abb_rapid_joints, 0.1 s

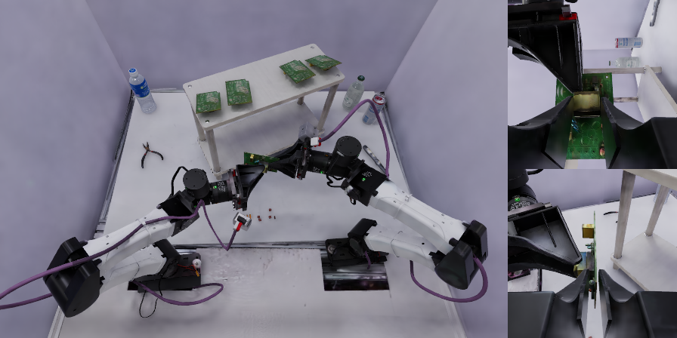R joints 37 51 38 11 -34 2, 190 -35 292, 32 95 -4, 95 -32 -3, 9. L joints -51 54 26 25 33 92, 171 3 273, 12 -99 -3, 1 3 -100, 27. Camera -204 70 941, 50 -7 -86, -10 -99 1
T_ROB_R: MoveAbsJ [37.4,50.5,37.8,10.5,-34.3,1.8], vmax, fine, tool0;
T_ROB_R: g_MoveTo 8.9;
T_ROB_L: MoveAbsJ [-51.0,53.5,25.8,25.3,33.3,92.2], vmax, fine, tool0;
T_ROB_L: g_MoveTo 27.4;

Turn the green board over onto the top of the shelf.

T_ROB_R: MoveAbsJ [37.6,50.7,37.8,12.2,-34.6,1.4], vmax, fine, tool0;
T_ROB_R: g_MoveTo 0.0;
T_ROB_L: g_MoveTo 45.7;
